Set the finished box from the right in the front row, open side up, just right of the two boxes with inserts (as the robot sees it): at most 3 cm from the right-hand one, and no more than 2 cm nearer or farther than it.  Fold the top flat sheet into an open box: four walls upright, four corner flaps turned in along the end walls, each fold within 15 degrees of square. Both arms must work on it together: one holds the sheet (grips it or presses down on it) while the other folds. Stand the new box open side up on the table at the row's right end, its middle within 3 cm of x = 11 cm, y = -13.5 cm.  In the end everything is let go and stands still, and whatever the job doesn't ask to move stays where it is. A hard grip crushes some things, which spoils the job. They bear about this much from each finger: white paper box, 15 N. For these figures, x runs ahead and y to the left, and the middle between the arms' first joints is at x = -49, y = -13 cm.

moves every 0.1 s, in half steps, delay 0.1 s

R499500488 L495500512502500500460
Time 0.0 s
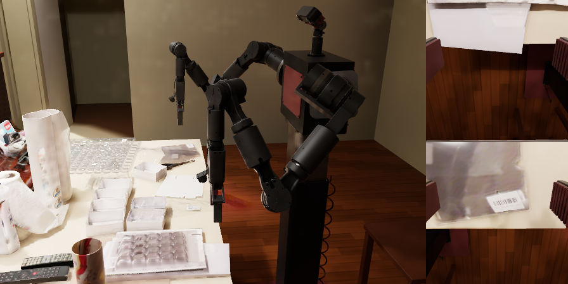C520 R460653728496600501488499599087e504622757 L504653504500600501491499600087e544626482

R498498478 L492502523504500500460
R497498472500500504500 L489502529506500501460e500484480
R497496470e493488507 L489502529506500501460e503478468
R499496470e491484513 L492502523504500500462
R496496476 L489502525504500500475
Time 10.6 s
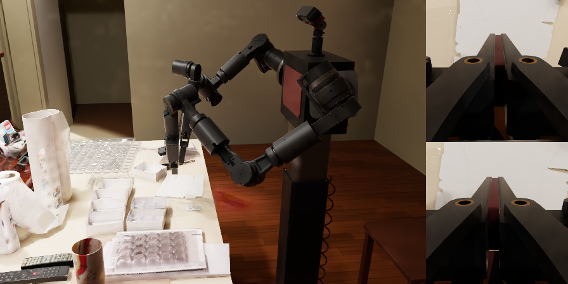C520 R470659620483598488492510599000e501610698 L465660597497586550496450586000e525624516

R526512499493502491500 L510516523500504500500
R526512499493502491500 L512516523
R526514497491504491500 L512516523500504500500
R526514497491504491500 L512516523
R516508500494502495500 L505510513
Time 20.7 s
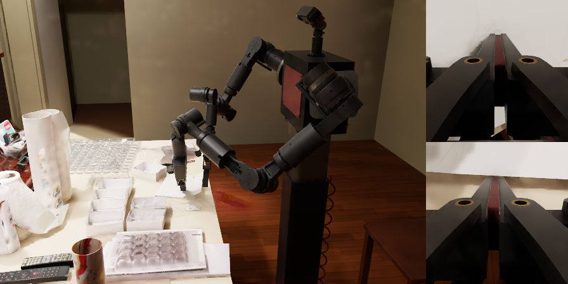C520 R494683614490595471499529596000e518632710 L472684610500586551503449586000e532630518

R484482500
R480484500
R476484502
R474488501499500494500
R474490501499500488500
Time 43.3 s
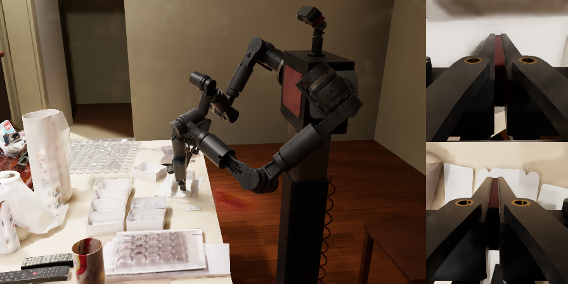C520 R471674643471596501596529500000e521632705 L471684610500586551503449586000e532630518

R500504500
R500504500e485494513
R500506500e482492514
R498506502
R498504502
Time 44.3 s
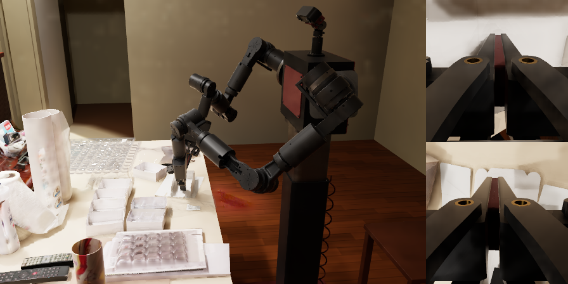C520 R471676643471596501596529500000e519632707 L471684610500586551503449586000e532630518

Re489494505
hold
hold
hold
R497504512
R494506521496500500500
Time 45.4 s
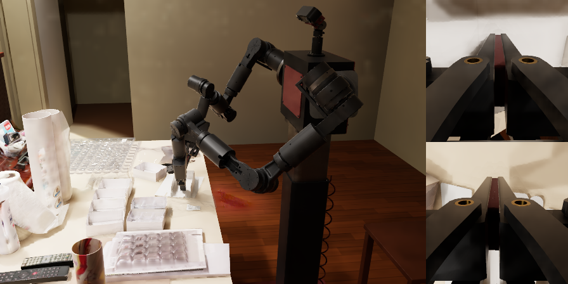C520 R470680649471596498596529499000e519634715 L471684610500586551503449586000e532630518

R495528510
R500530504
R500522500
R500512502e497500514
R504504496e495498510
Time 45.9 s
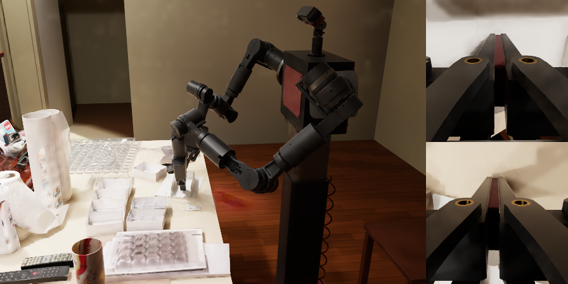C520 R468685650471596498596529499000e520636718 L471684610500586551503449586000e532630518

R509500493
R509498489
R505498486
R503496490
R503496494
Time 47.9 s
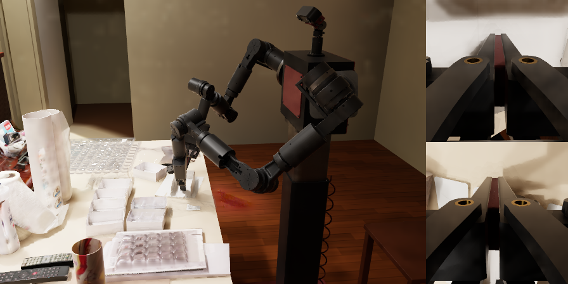C520 R470681646471595492596529497000e520636718 L471684610500586551503449586000e532630518

R498484476
R498490478504500500500
R500494482508500501500
R502494482508500499500
R501494486510500499500
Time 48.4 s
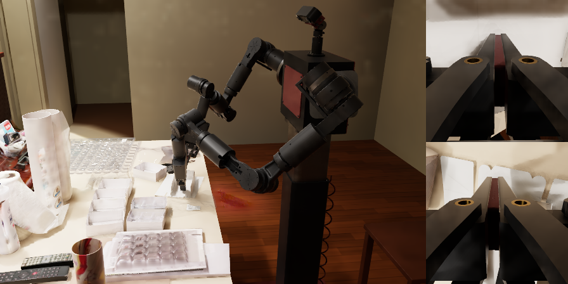C520 R469678641471596495596529498000e518633711 L471684610500586551503449586000e532630518

R501494490514500499500
R501492494508500501500
R500490496
R500484500
R502476502
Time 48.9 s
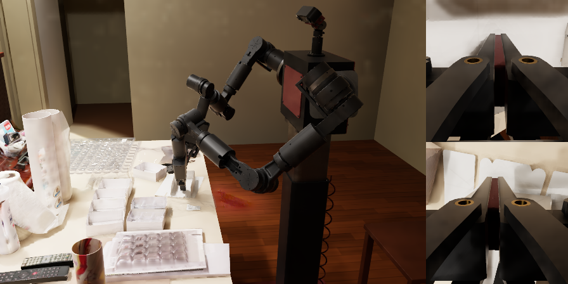C520 R469676639471596501596529500000e516629705 L471684610500586551503449586000e532630518

R502470502
R502476502
R500488500
hold
hold
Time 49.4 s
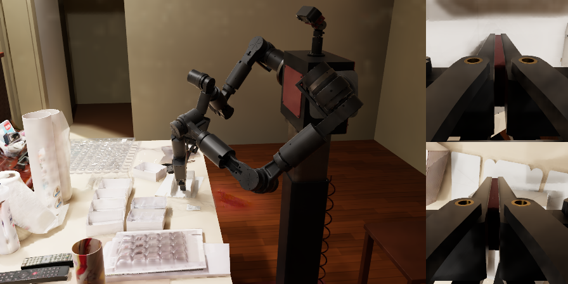C520 R470671640471596501596529500000e515627704 L471684610500586551503449586000e532630518

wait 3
R500500500502494498528 L500490496
R500500500502488498528 L499480492
R500500500502488498525 L499474492
R500500500502488498507 L499472492
R500500498502486498500 L497470492
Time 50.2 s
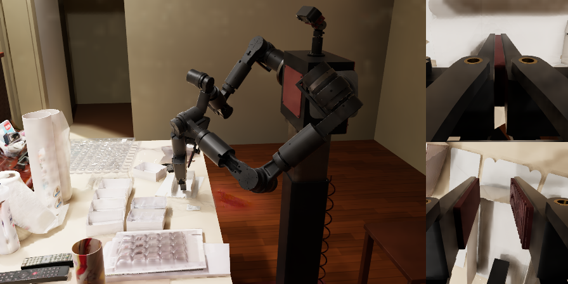C520 R471671639472596500596528508027e514627705 L472681608500587550503450587000e531629518

R500500498502488498500 L497476494
R500500500502488498500 L495480491494500499500
R498498498502484498500 L493478487490500501500
R498500498502482498500 L491474487488502501500
R498500500502482496500 L491474485488500501500
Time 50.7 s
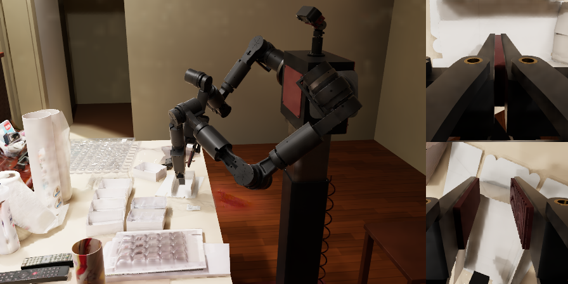C520 R471671639474597499594526521027e512626706 L471675606501589546503454589000e527626518

R500500500502490498500 L493482491494500501500
R500498500502490498500 L493484491492500501500
R500500498502484498500 L491482485486500501500
R498500498502482496500 L487478485484500500500
R498500500502482496500 L487478485486500501500
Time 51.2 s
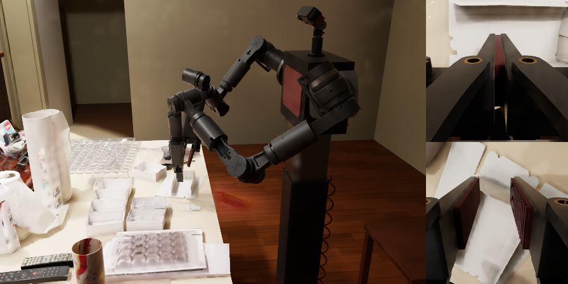C520 R471671638477597497591523534027e509624708 L469670602500593537502463593000e522621521

R498500500500490498500 L491484489490500501500
R498500500502484498500 L491498487486500501500
R500500498504474496500 L488510479480500500500
R498498498504478496500 L488510481482500500500
R500498498504474496500 L495506491492500501500
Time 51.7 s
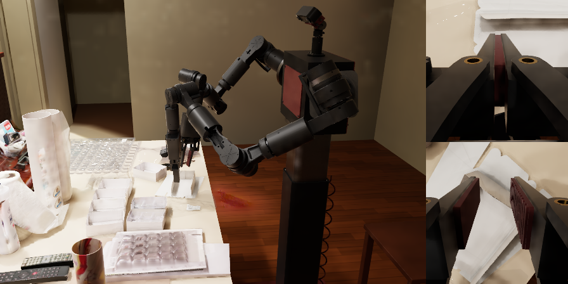C520 R471671638480598496584519551027e506622709 L466669598500597524502476597000e517615525

R500500496505464494500
R498500498505462494500
R498500498505464494500
R498500498507464495500
R498498498507464495500
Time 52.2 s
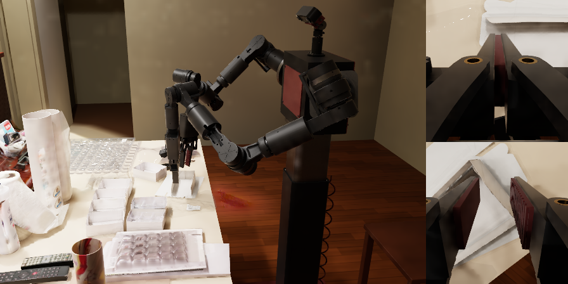C520 R471671637487599495563513576027e502618711 L466669597499598521502479598000e516614526

R500498498505464494500
R500498498505464494500
R498500498507464495500
R498500496507464495500
R498498496505464492500
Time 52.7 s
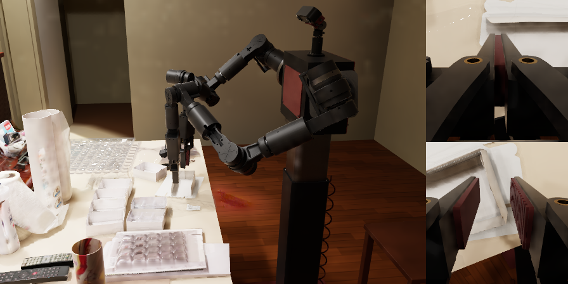C520 R472671637493600496533506594027e498612710 L466669597499598521502479598000e516614526

R498498498505464492500
R498498498507464495500
R500500496507464495500
R500512498502480496500
R500522500
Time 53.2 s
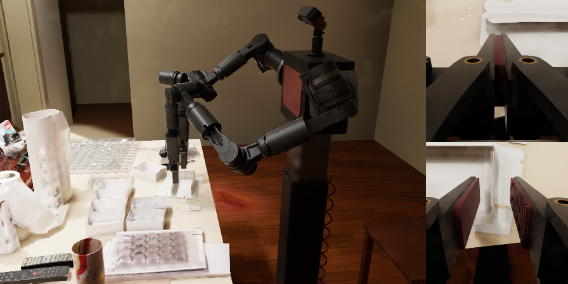C520 R471671636499600500501500600027e495607708 L466669597499598521502479598000e516614526

R500528500e512518499
R500526500e512518497
R502524500
R500520500
R500518500
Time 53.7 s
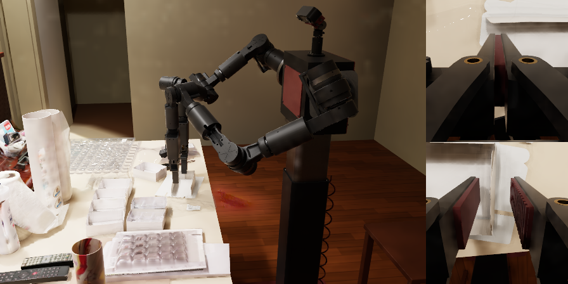C520 R471677636500600500501500600027e497610708 L466669597499598521502479598000e516614526

R502512500
R502512500
R500514500
R500514500
R500512500
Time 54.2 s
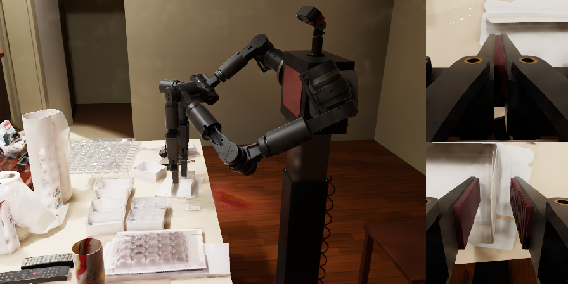C520 R471680636500600500501500600027e498611708 L466669597499598521502479598000e516614526

R500510500
R500510502
R500510502
R500508500
R500508500
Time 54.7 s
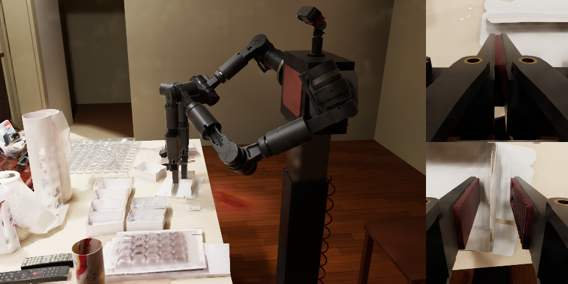C520 R471683636500600500501500600027e498612709 L466669597499598521502479598000e516614526

R500506500
R500506500
R500506500
R500506500
R500504500
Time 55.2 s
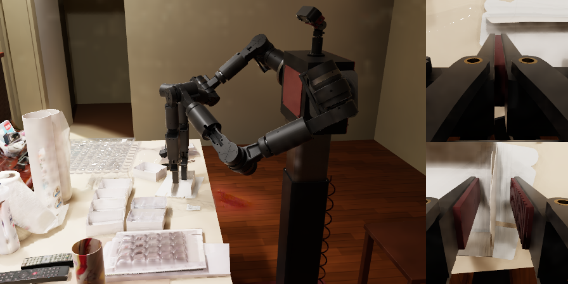C520 R471684636500600500501500600027e498612709 L466669597499598521502479598000e516614526

R500504500
R500506500
R500506500
R500506500
R500504500
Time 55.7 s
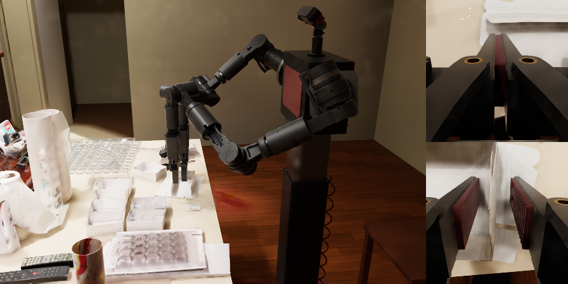C520 R471685636500600500501500600027e499613709 L466669597499598521502479598000e516614527

R500504500
R500506500
R500506500
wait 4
L488500499498500500500
L476500498496500500500
L470500497
L470500499496500500500
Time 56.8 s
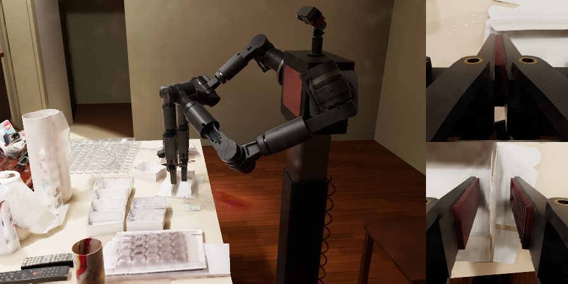C520 R471685636500600500501500600027e499613709 L463670596500598519502481598000e515612528

L470502499494500499500
L470500499
L470500497496498502500
L482500498
L492510501496500500500
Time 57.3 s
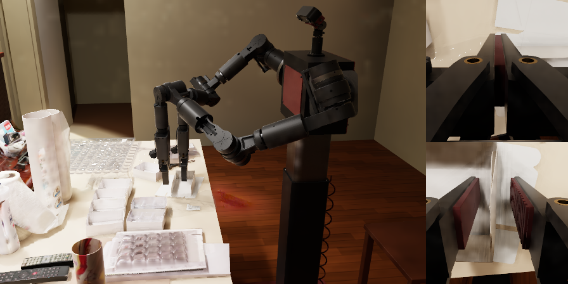C520 R471685636500600500501500600027e499613709 L456670595500599516502484599000e512607532

L496522502494502499500
L496528504492500499500
L496526504494500499500
L500526502
L502528502
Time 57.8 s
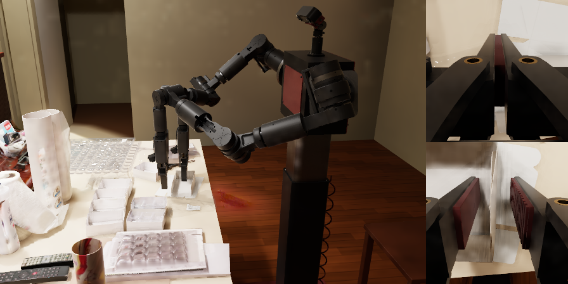C520 R471685636500600500501500600027e499613709 L454675596500599511502489599000e512606536

L502530502
L504524500
L510522501
L516522504
L512514503
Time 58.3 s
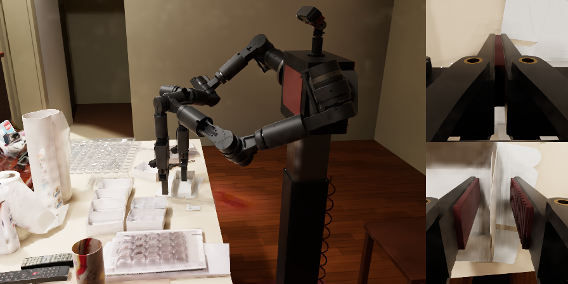C520 R471685636500600500501500600027e499613709 L455682596500599511502489599000e514608535

L518506502
L526500501
L520500500
L518502502
L524502502e504506484
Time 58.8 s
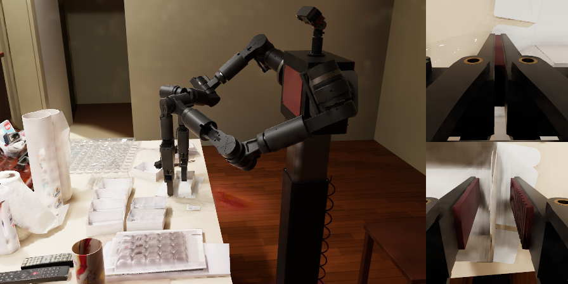C520 R471685636500600500501500600027e499613709 L460683598500599511502489599000e516612534

L518500502e499502486
L516500506
L519500512
L517500512
L513500515
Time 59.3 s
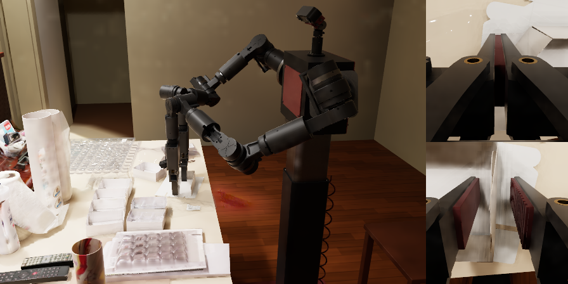C520 R471685636500600500501500600027e499613709 L465683599500599511502489599000e516613532

L512502519
L515494508496500502500
L517486492
L518484486494502499500
L515480487e491490491
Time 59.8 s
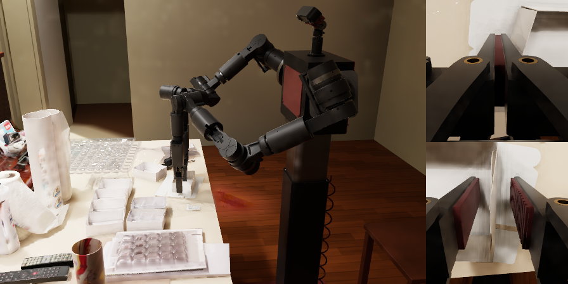C520 R471685636500600500501500600027e499613709 L469681600499600509502491600000e517614534

L511474491496500500500e491486491
L509472491
L511474493496500502500
L511474493
L506482497
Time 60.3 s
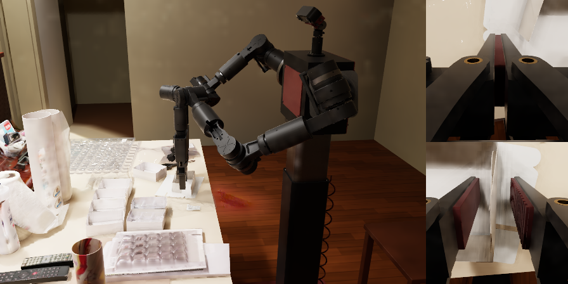C520 R471685636500600500501500600027e499613709 L472676598500600505502495600000e516612532

L512488497498500500500
L521488494
L525486494496500500500
L526486497
L524486496496502500500
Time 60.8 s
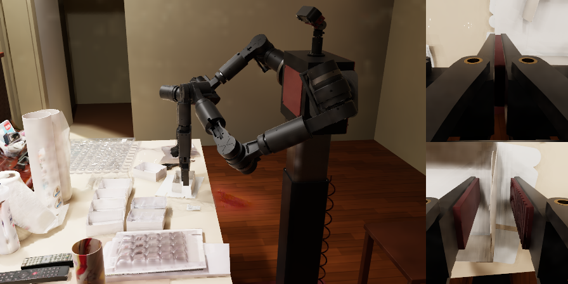C520 R471685636500600500501500600027e499613709 L476671596499600503501497600000e516612532

L526494499
L528498501
L530502499
L530502499
L530502499498500500500e503504492
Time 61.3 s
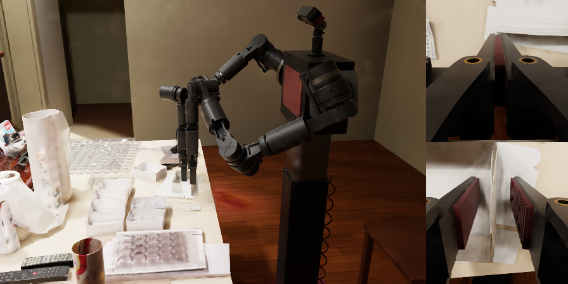C520 R471685636500600500501500600027e499613709 L484670596500600501502499600000e517614532

L520502500e499498494
L510512501
L506522501
L508528501
L506526501
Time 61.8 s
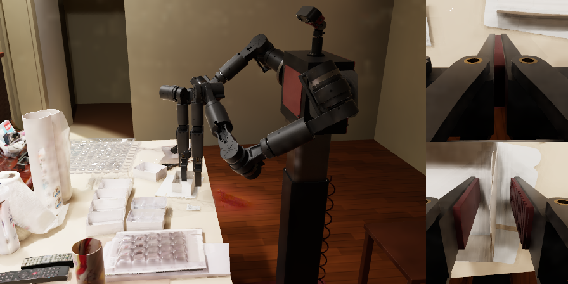C520 R471685636500600500501500600027e499613709 L488673596500600500502500600000e518615531

L502528500
L500530502
L498530502
L498522500
L492518501
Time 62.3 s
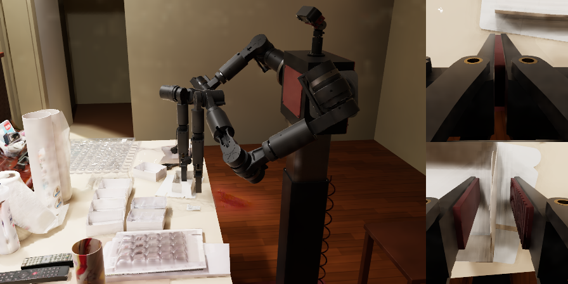C520 R471685636500600500501500600027e499613709 L488680596500600500502500600000e520618530

L485520505
L490514503
L484506500
L476500502
L480498500e488484497
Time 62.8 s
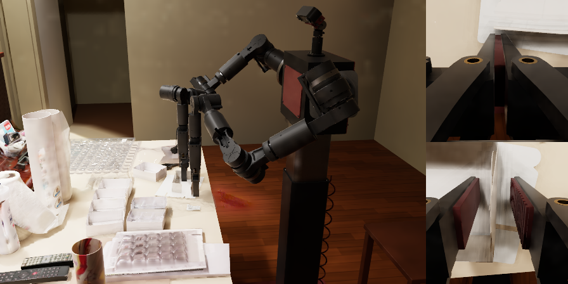C520 R471685636500600500501500600027e499613709 L484684597500600500502500600000e520618530

L480498502e488484499
L474500503
L484500502
L485500509
L480500516
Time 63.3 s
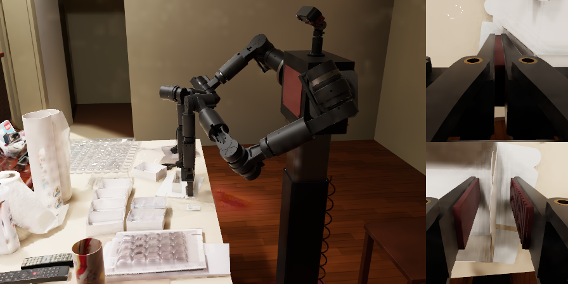C520 R471685636500600500501500600027e499613709 L479684597500600500502500600000e517614532

L483498512
L486498515
L488500519
L491494505508500501500
L493488487516500502500
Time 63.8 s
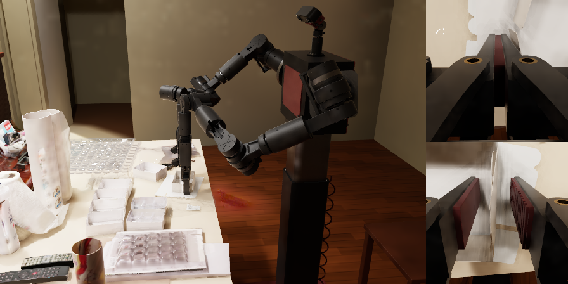C520 R471685636500600500501500600027e499613709 L475683601499600501502499600000e516612534

L492488475518500500500
L492488475518500500500e504512436
L496492483512498499500
R498500500 L496492483508498499500
R500498502 L495490485510500499500
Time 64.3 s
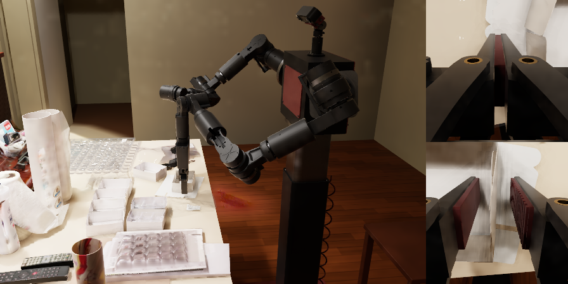C520 R471685636500600500501500600027e499613709 L474680597499599514502486599000e518615522

R500498500 L495492485512500501500
R500498500 L493492485510500501500
R500496500 L495494485508500499500
L495494487508498499500
R500498500 L497494490508498501500
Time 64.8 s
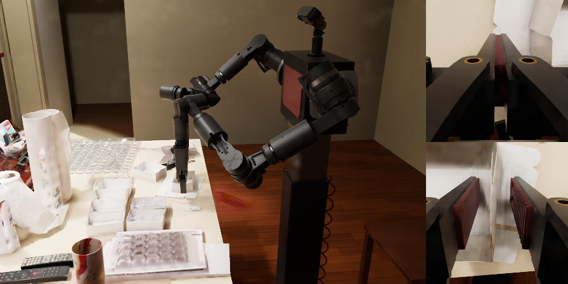C520 R471685636500600500501500600027e499613709 L473678593500597523502477597000e520617515

R500498500 L497494490506500501500
R500496500 L497494492506500499500
L498496496
R500490502 L497492494510500501500
R498482500 L495488491518500500500
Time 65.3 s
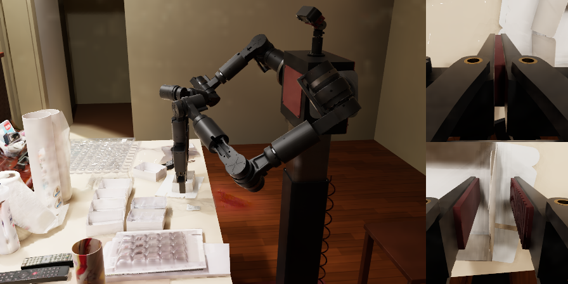C520 R472685636500600500500500600027e499613709 L472677592500596528502472596000e521618510

R498488498 L495492491514498499500
R500496500 L497496494508498499500
L498496496506500501500
L498496498506500501500
L498496498506500501500
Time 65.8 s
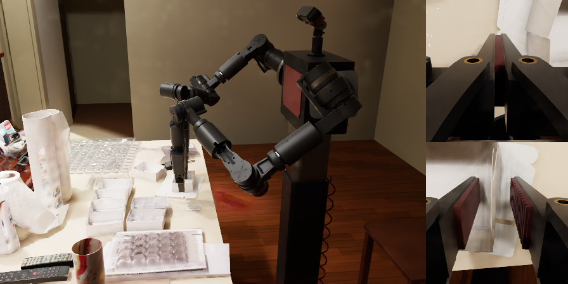C520 R472683636500600500500500600027e498612708 L472675590500593538502462593000e524620505

L498496498506500499500
L498496498
L498496498504500500500
hold
hold
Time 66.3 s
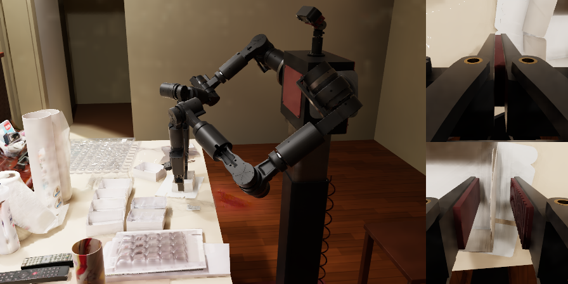C520 R472683636500600500500500600027e498612708 L471674590500591541502459591000e525621503

hold
hold
R500500500500500500479
R500500500500500500479
R500500500500500500486
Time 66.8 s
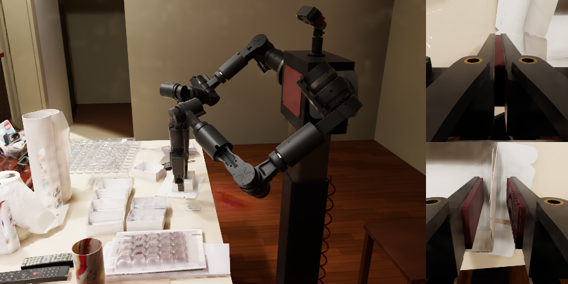C520 R472683636500600500500500600011e498612708 L471674590500591542502458591000e526621503

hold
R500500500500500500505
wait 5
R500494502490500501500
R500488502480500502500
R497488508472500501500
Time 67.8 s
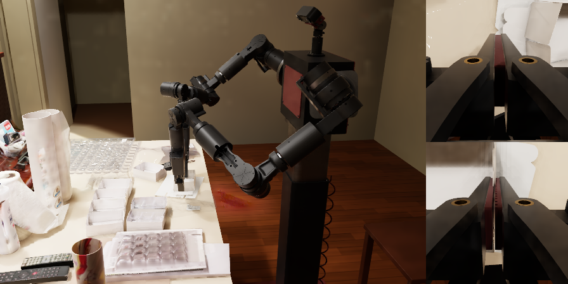C520 R472682636499600496500504600001e499614712 L471674590500591542502458591000e526621503

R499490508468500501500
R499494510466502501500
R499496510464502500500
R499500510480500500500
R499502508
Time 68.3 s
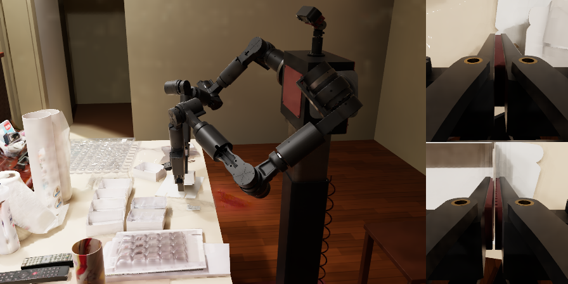C520 R472680637499595468501532595001e503624733 L471674590500591542502458591000e526621503

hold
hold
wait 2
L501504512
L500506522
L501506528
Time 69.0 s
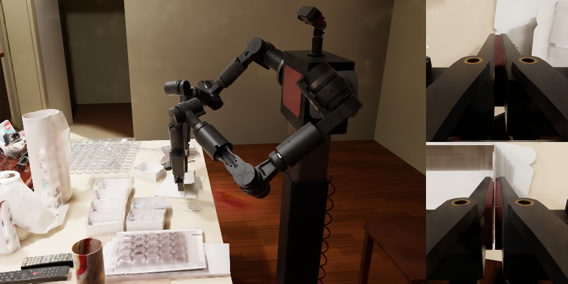C520 R472680638499594467501533594001e504624735 L471674591500591542502458591000e526621503

L500504518
L500494516
L500486520
L500484524
L500480520
